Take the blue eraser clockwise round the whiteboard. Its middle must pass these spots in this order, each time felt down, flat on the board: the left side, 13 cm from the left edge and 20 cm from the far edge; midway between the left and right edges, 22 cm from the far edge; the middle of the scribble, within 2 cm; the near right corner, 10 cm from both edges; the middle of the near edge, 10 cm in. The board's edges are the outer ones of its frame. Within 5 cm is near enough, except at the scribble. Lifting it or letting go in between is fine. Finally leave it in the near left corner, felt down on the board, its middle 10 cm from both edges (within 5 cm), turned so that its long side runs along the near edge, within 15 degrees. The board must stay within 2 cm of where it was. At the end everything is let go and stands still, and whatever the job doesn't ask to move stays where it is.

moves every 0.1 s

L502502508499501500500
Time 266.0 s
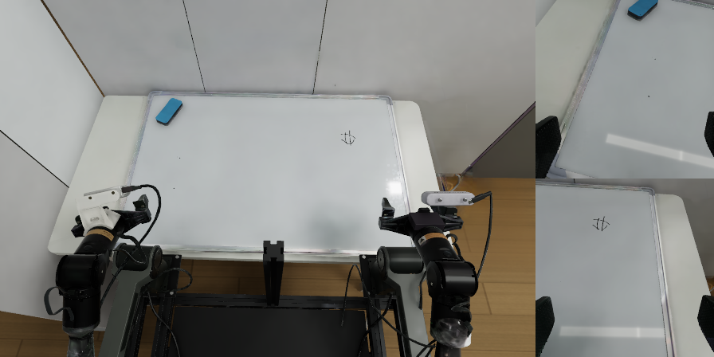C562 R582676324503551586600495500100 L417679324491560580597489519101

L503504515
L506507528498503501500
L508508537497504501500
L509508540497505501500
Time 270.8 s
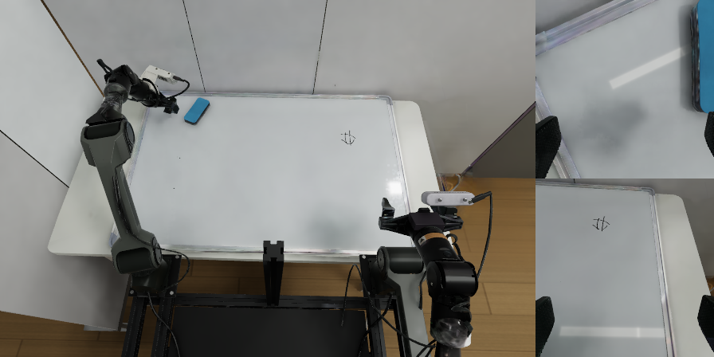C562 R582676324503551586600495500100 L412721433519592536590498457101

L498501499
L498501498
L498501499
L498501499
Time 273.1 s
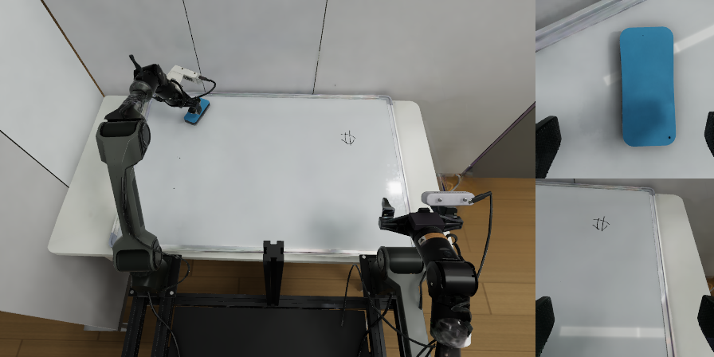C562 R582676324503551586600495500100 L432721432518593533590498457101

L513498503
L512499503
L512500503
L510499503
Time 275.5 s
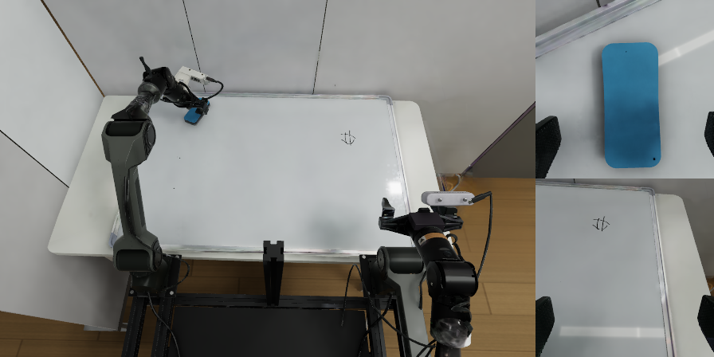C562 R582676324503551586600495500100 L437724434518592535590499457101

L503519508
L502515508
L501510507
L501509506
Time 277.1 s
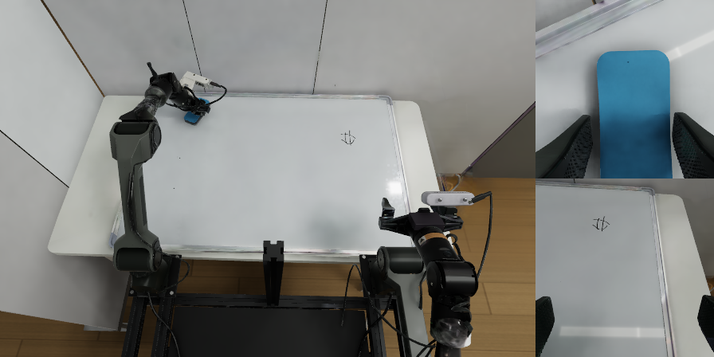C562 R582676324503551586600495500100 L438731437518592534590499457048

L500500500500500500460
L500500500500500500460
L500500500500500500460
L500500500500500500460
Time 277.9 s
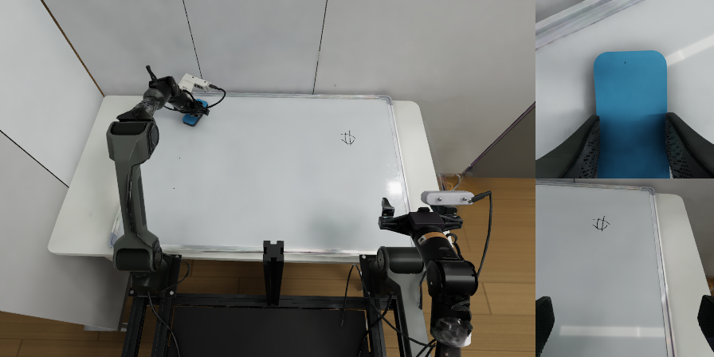C562 R581676325503552585600495500100 L436732434517591537591500458042

R500508519497500500500 L476507470498496499490
R500508521497500500500 L474508468497496500490
R500509522496500500500 L473507464497496500490
R500509523496500500500 L472507462497497500490
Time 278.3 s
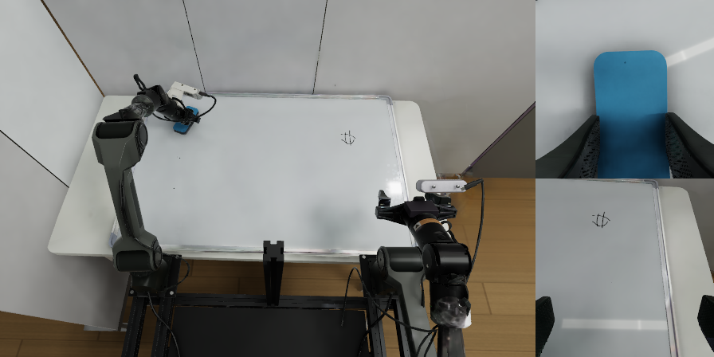C562 R581679331502555583600496500100 L430731427516591538592500461042

R500511525495500500500 L473507458498496499490
R500512528494500500500 L476508455498496499490
R500512529494500500500 L488507458498496499490
R500512529494500500500 L499507463497497499490
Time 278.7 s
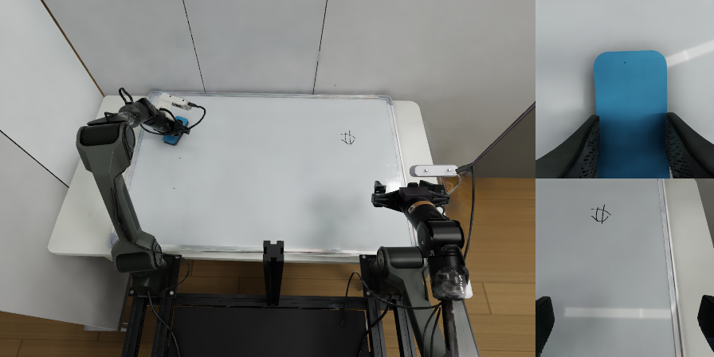C562 R581683339502561579600497500100 L422732416514591539594500465042

R499512529494500500500 L516507471497496499490
R499512528493500500500 L529506475497496499490
R499510525494500500500 L541506481497496499490
R499507523495501500500 L547506485497496499490
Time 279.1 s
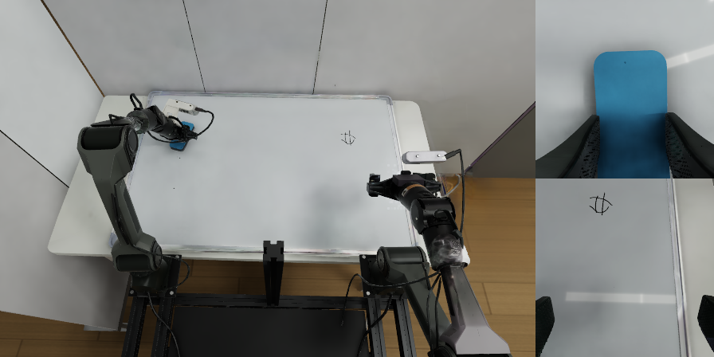C562 R580689347501570572600498501100 L430731410512591540595500470042

R499503521497501500500 L544506488497496499490
R498502522497500500500 L543506488496496499490
R498503522497500500500 L543507488496496499490
R497503522497499500500 L541506489497495499490
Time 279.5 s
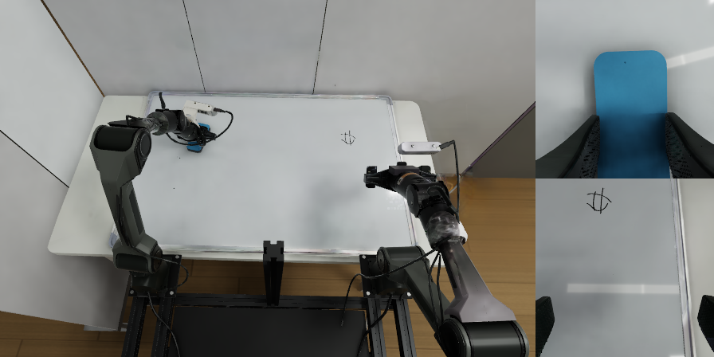C562 R580691353501574568600498500100 L444732408511591540597500474042

R497503522497500500500 L543506490497495500490
R496503523496500500500 L543506492497495500490
R496503522496500500500 L541506493497496500490
R496504522496499500500 L539507492497495501490
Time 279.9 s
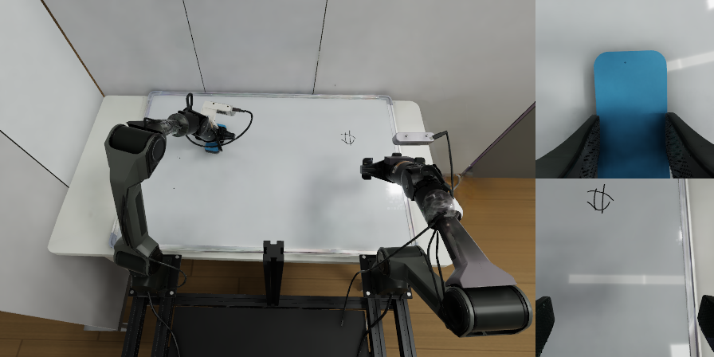C562 R579693358501577563600499500100 L457731408510591541597500477042

R496505523496499500500 L540507492497495501490
R496505523496499500500 L538508492497495501490
R495505524496500500500 L538507492497495502490
R494505524496500501500 L538507492497495502490
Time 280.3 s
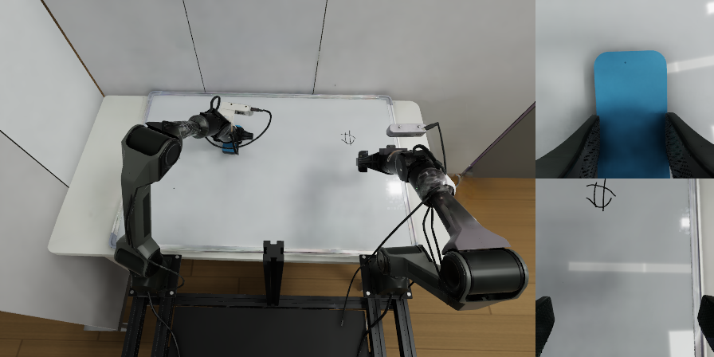C562 R578697365501583556600499500100 L473731407508591541598499483042

R494505524496500501500 L537507492497495502490
R495506525495499500500 L537507492497495502490
R494507526495499500500 L538507493497494502490
R494507524495500501500 L536507493497495502490
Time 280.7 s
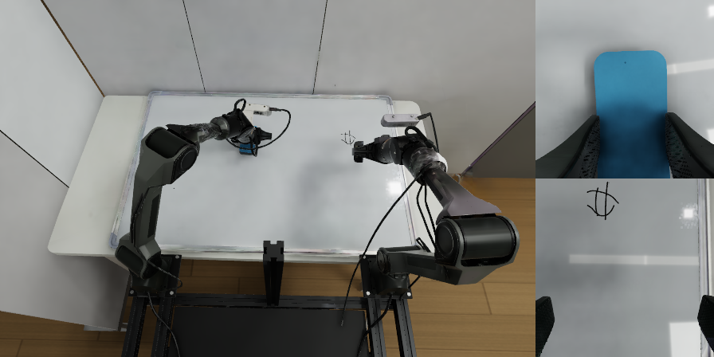C562 R577699372500585552600499500100 L485731406506591541599499487042

R493509523494500501500 L537507493497495502490
R493510523493500501500 L537507494497495502490
R493510522493500500500 L535507494497495502490
R494510522494500500500 L535507495498495502490
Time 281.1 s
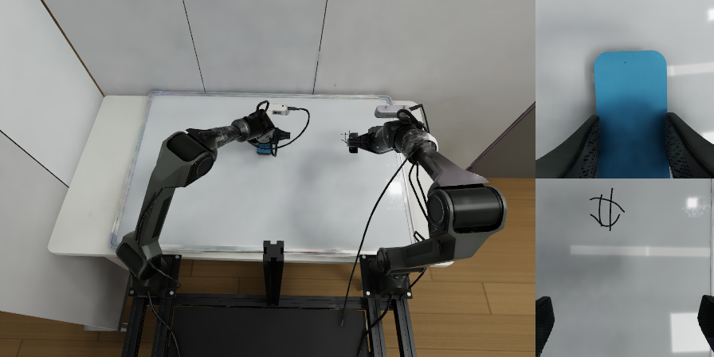C562 R575703381500589546600500500100 L501731406504591541600499491042

R494510521494500500500 L532507495498495502490
R495509519495500501500 L527507496497495502490
R496507516495500501500 L522507496497496502490
R497505510497500501500 L512507495497496502490
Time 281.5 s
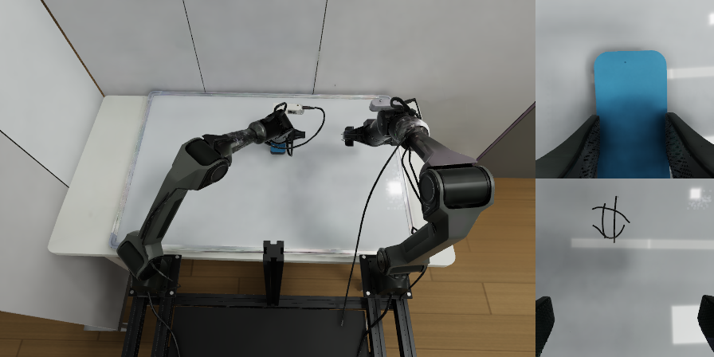C562 R573706387499591541600501500100 L511731407502591542600500494042

R498505509497499500500 L509506494497497502490
R498505509 L508504495497497502490
R498504510497499500500 L508503495497497501490
R498504509 L507503495497498501490
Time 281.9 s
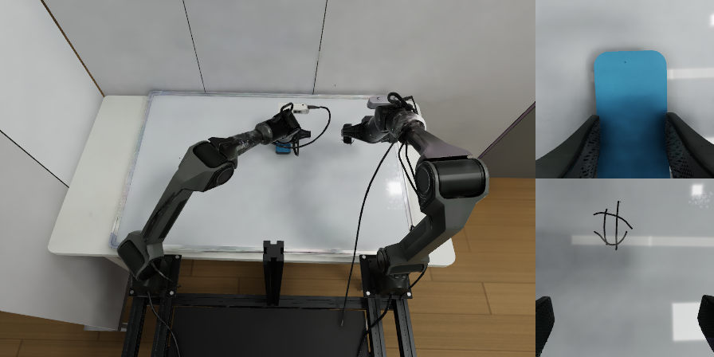C562 R573707390499592539600501500100 L515731407501591542600500496042

R498504509 L506503495497498501490
R498504508498499500500 L506502495497498502490
R499504508497499500500 L506502495498498502490
R499503507 L504502495498499502490
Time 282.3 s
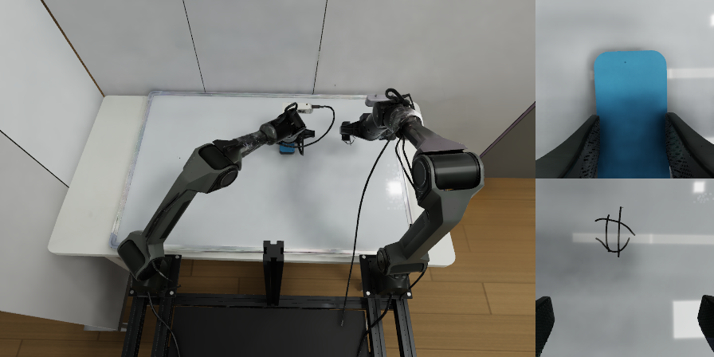C562 R572709393498593538600502500100 L518731406501591541600500497042

R499502504 L501502495
L498502496
L497502497
L497502497
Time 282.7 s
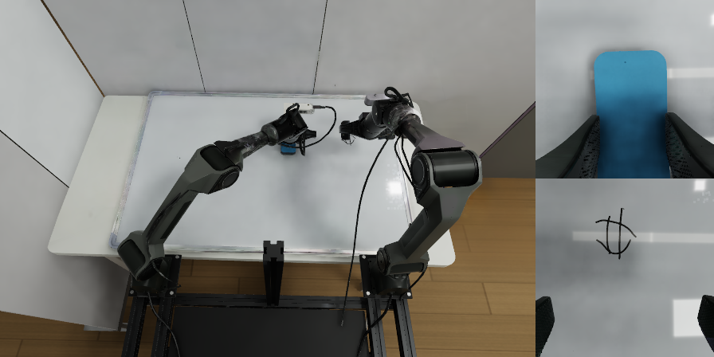C562 R572709393498593537600502500100 L518731406500591541600501498042

L498502497
L498501498
L499501498
hold
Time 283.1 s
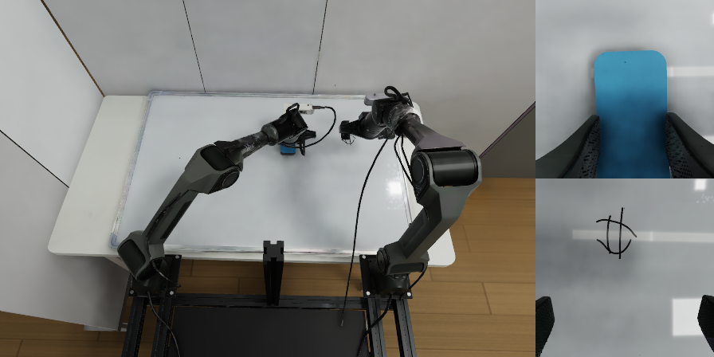C562 R572709393498593536600502501100 L518731406500592540600501498042

hold
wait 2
L497490494500500500540
L494479489500500500540
L488474485500501500540
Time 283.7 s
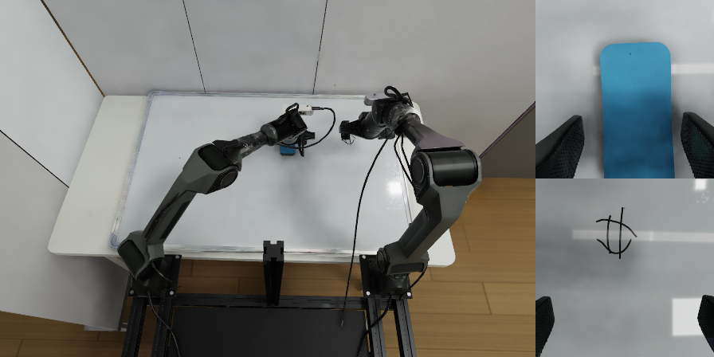C562 R572709393498593536600502501100 L516729403499592539600503498074

L484471486500502499533
L480473488501503498518
L479477490501505498508
L477480493502507498500
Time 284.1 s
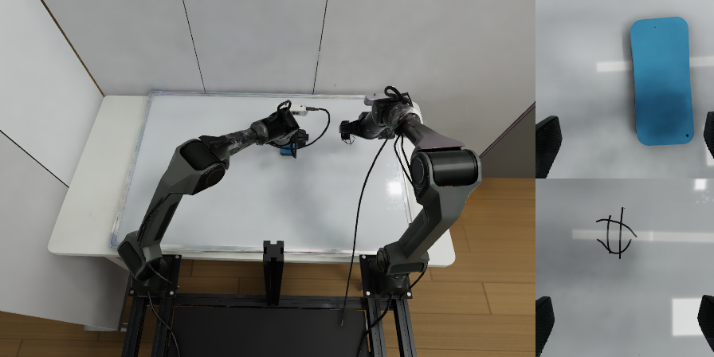C562 R572709393498593536600502501100 L510722397499593537600504494099

L474481494502507498500
L471482494502508497500
L469482494501509497500
R488500502 L467483493501510497500
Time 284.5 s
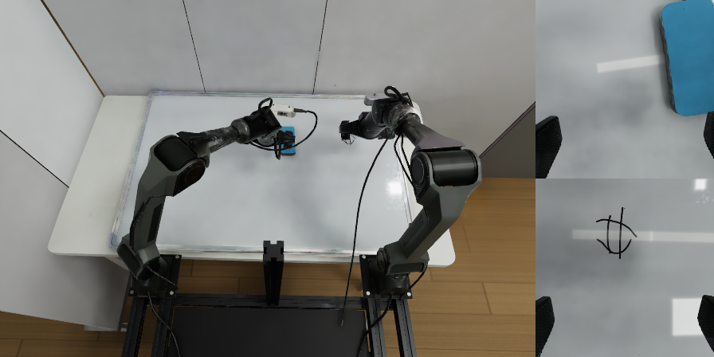C562 R572709393498593536600502501100 L501718393502593537599503486099

R476500504499500499500 L465484493501511498500
R463501505497501500500 L468486493502510498500
R458502506497501499500 L471488495502510498500
R457503506496501499500 L473489496502509497500
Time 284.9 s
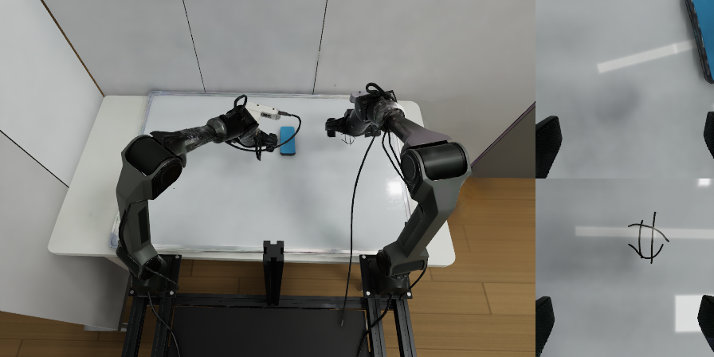C562 R562710395498594534600502501100 L490715390506593535597503475099

R468502504 L481491498502507497500
R468502503497500499500 L476491497502508497500
R465503504497500499500 L470490495502509498500
R463504505496501499500 L467489493502510498500
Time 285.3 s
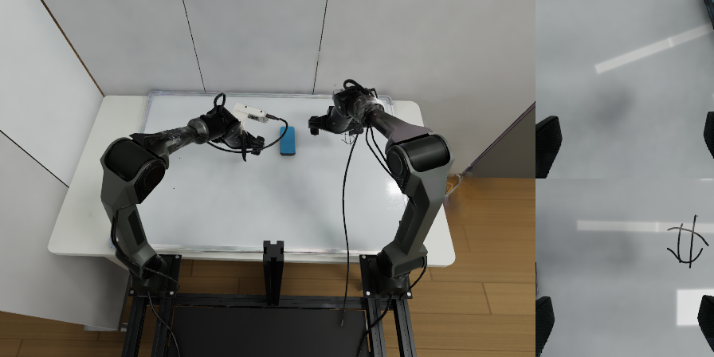C562 R548711398498595530600502501100 L480713387511594533593502464099

R463505504496500499500 L463490493502510498500
R465505504496500499500 L461490493502510498500
R466505504497500499500 L460491493502510498500
R465506504497501499500 L459491493502510498500
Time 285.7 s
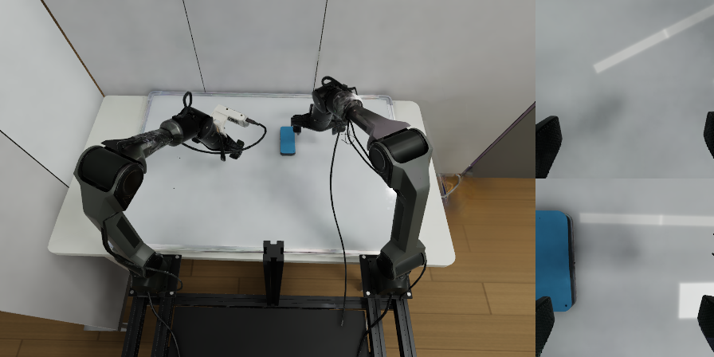C562 R536713400498597526600502501100 L467710383516594530589500454099

R464506503497501499500 L459491493502509498500
R471506502497501499500 L466492495503507499500
R472508502497500498500 L479495497503504499500
R473509503 L490497499
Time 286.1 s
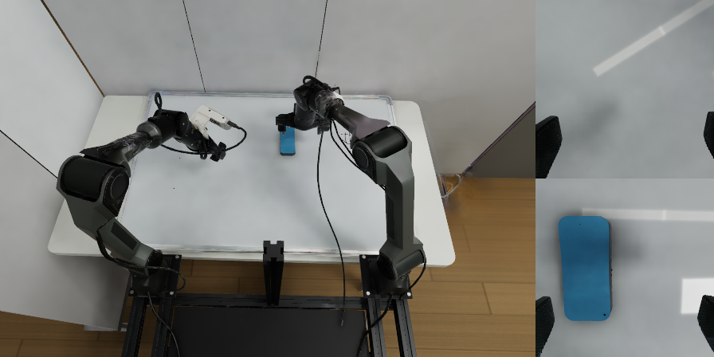C562 R526715402499597523600501501100 L457709381519594529585499447099

R474509502498500499500 L496498500
R482506500 L497497502
R488507500 L498497502
R491508500499501499500 L498497502
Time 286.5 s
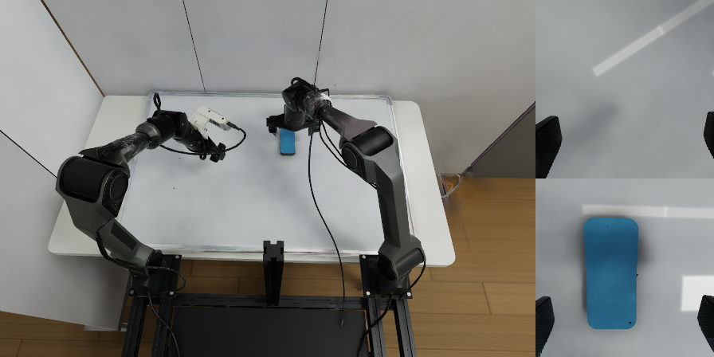C562 R520718403499598522600501501100 L457709381520594529584499446099

R491509500 L498497502
R492509500 L498498502
R493507499 L499499502
R493506500
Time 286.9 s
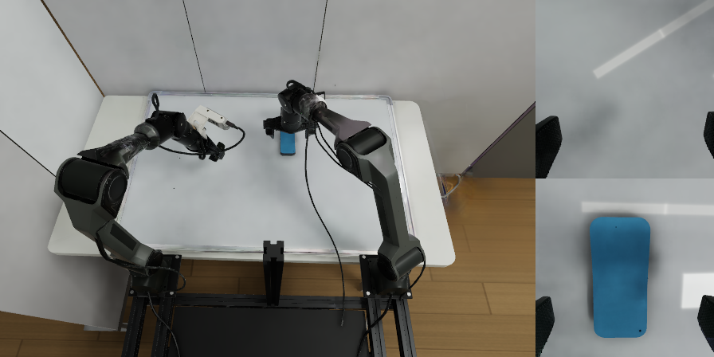C562 R518722403499598520600500500100 L456708381520593531585499447099

R493505500500500500500
R493505500
R495504500
R496502499
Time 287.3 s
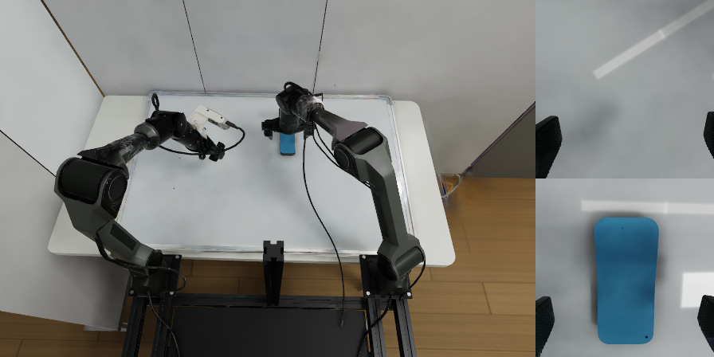C562 R517724403500598519600500501100 L456708381520593531585499447099

R497500499
R497499499
R497498499
R497499499
R498499499
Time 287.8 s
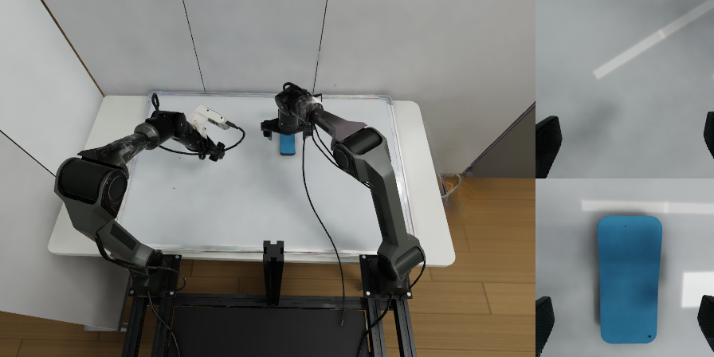C562 R516724403500598519600500501100 L456708381520593531585499447099

hold
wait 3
R501505502
R501509504500501499500
R500512505
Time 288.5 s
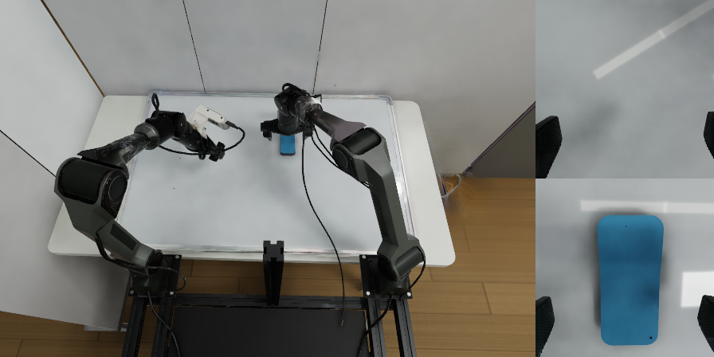C562 R516725403500598519600500500100 L456708381520593531585499447099

R500511505
R500510504
R500509505
R500509506
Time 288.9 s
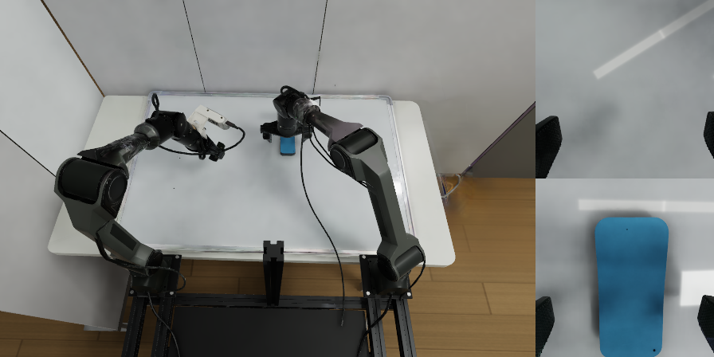C562 R516728403501598519600499500100 L456708381520593531585499447099

R501510506
R501508505
R501505504
R501502504
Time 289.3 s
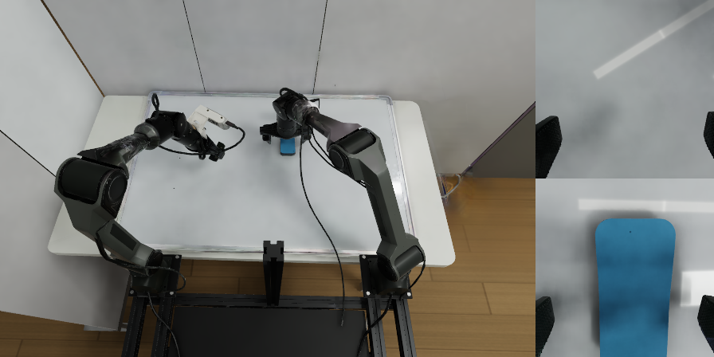C562 R515730403501598519600499500100 L456708381520593531585499447099

R501501504
R501501503
R501502503500501501485
R501501503500501501485
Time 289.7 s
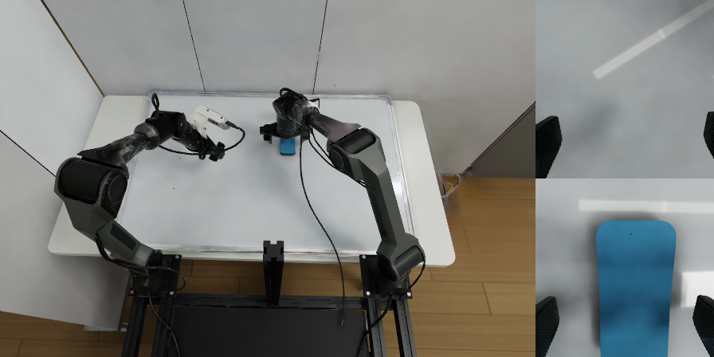C562 R515730404501598519600499500093 L456708381520593531585499447099

R502501502500501501460
R501500501500501501460
R499500500500500501460
R499501499500500500460
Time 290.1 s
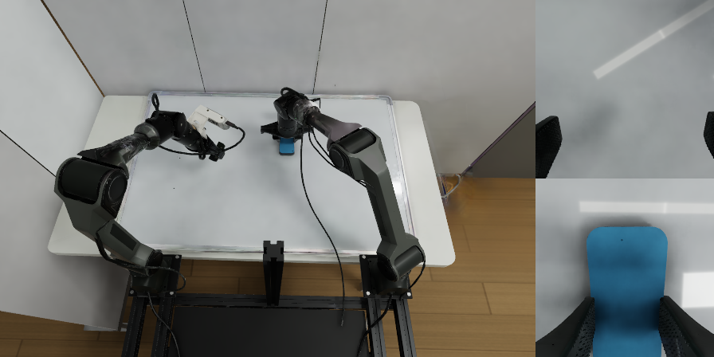C562 R516731405500598520600500499042 L456708381520593531585499447099

R499500499500500500460
R499500499500500500460
R506503499500500500460
R513508500
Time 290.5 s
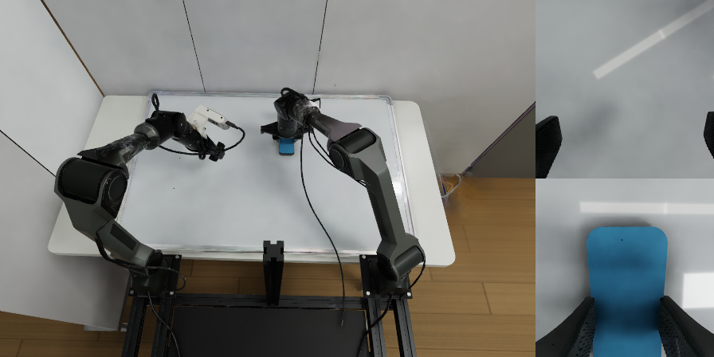C562 R516731405500598520600500499042 L456708381520593531585499447099

R527509501
R540509502499501499490
R538509501
R542510500498501498490
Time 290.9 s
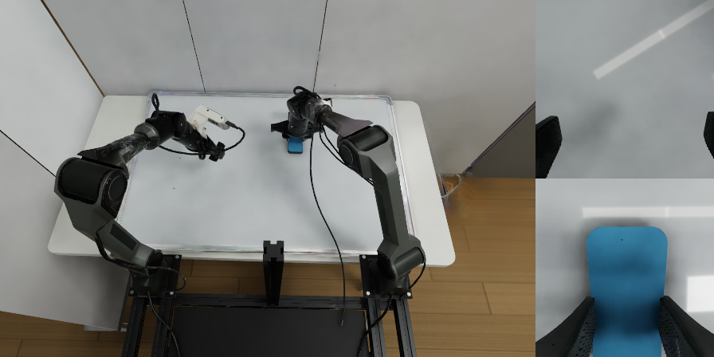C562 R523731406498598522600502497042 L456708381520593531585499447099

R545510497497500498490
R548510497497500498490
R551510498497500497490
R552510498497500497490
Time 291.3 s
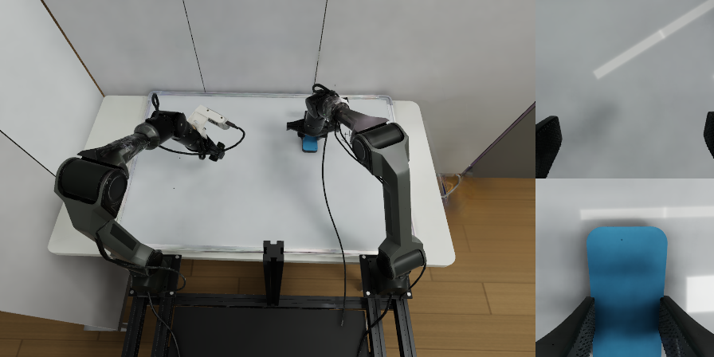C562 R536731407498597523600503496042 L456708381520593531585499447099

R551511498497500497490
R551511497496500497490
R551511497496500498490
R550510497496500498490
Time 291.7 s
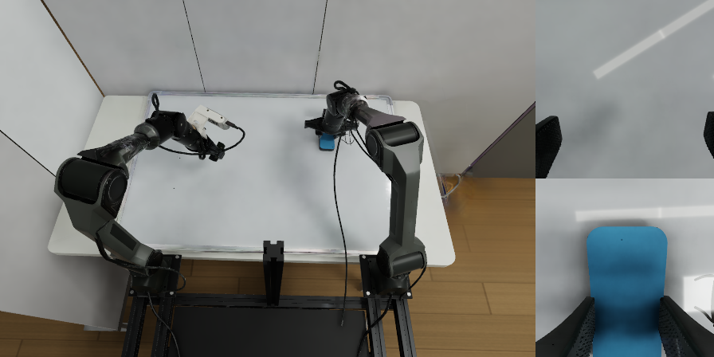C562 R550731409499597523600503494042 L456708381520593531585499447099

R551510496496500498490
R551510496496499498490
R549510496497499498490
R549510492497499498490
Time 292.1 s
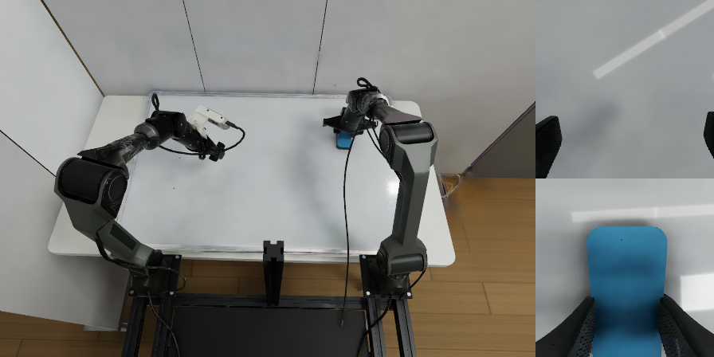C562 R566731411499597523600503493042 L456708381520593531585499447099

R549510488497500498490
R542510487496499499490
R537511477496499499490
R534511469496499499490
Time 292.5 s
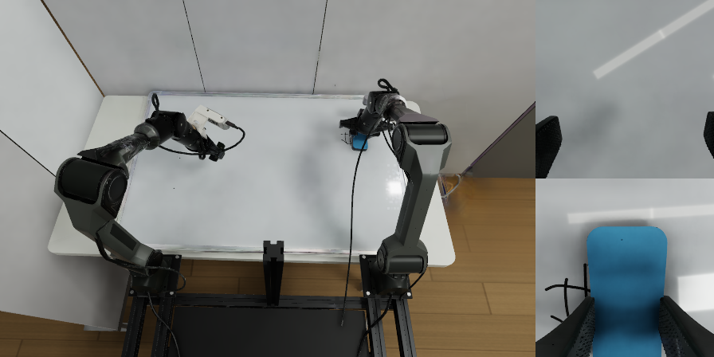C562 R579731408499597523600503492042 L456708381520593531585499447099

R526511457496500499490
R519512450496500499490
R512512453495500499490
R506512452495500500490
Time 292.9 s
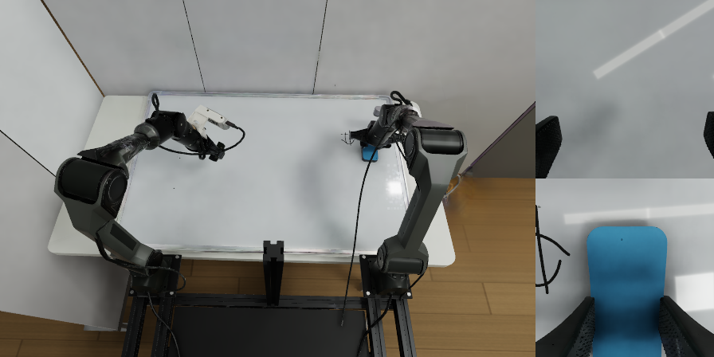C562 R584731398500597525600502491042 L456708381520593531585499447099

R503511449495500500490
R502512446495500500490
R501512444494500500490
R501512443494500500490
